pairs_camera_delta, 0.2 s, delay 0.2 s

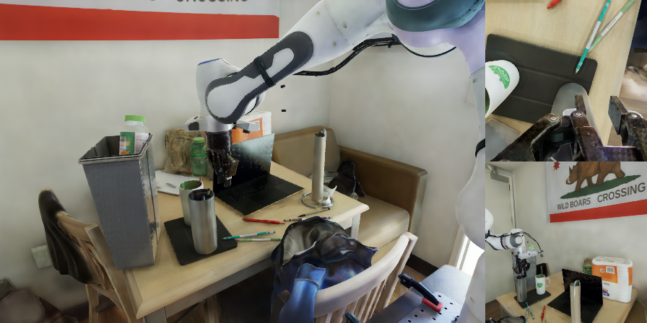R -55 58 840, 8 91 41, 62 28 -74, 30. Camera 586, -3 -93 -36

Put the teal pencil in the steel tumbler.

position x=+57 y=+33 z=+34 rotation rx=+0.1 ry=+8.5 rz=+3.3 grip=-1
